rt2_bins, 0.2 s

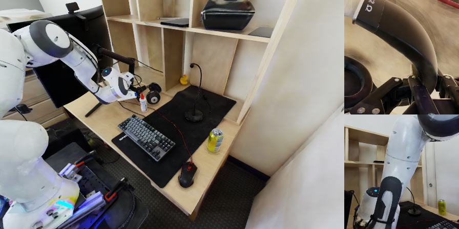R 698 303 26, 60 10 -80, -48 84 -26, 24. Camera 94 -467 628, 61 44 -65, 58 -81 -1

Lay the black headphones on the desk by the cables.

0 128 128 128 129 128 128 110
